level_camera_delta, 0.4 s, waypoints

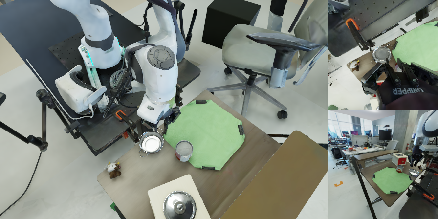R -13 697 406, -2 100 2, 96 1 29, 36. Camera 810, 0 82 57, 100 0 0

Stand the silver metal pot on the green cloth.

R507524495497505498500
